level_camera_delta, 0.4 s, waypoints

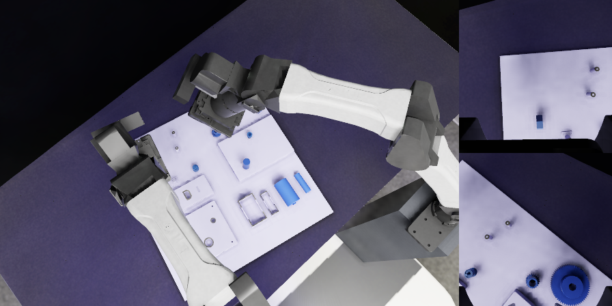R -15 791 319, -44 88 17, 36 -1 93, 43. L -171 800 189, -20 89 40, 89 0 45, 38. Camera 880, 0 95 30, 100 0 0

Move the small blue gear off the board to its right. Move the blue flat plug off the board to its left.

R502508498499499498500 L501503499499500500499
